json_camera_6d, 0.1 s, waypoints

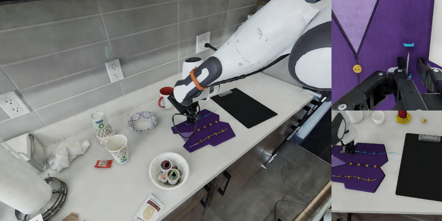R 131 55 864, 7 76 65, -45 -56 70, 22. Camera 631, -6 -76 -65
{"arm": {"position": [0.131, 0.055, 0.864], "rotation": [-0.892, 0.336, -0.302, -0.447, -0.559, 0.698], "gripper": 0.022}}

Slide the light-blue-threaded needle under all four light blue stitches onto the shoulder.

{"arm": {"position": [0.135, 0.056, 0.863], "rotation": [-0.889, 0.340, -0.307, -0.454, -0.558, 0.694], "gripper": 0.022}}
